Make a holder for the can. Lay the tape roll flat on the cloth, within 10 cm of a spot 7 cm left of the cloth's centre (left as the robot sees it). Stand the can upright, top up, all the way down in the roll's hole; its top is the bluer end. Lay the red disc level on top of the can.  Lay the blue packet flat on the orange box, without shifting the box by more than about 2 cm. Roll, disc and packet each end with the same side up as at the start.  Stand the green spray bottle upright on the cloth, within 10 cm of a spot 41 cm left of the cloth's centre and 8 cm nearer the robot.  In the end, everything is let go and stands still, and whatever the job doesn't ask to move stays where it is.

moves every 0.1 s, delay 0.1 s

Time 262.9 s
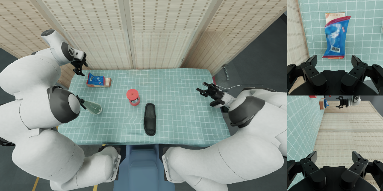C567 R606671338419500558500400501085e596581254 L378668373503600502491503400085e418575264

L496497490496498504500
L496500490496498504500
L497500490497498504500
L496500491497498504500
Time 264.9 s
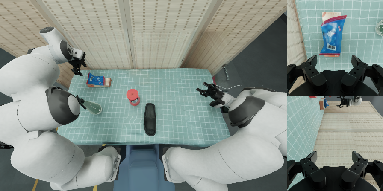C567 R606671338419500558500400501085e596581254 L377667370499600499493499400085e419574262

hold
hold
hold
hold
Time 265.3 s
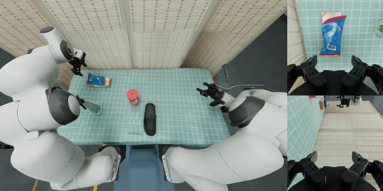C567 R606671338419500558500400501085e596581254 L377667370499600499493499400085e419574262

hold
hold
hold
hold
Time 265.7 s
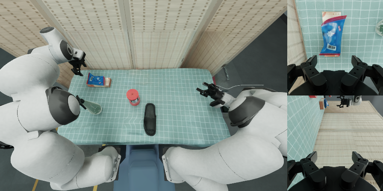C567 R606671338419500558500400501085e596581254 L377667370499600499493499400085e419574262

done
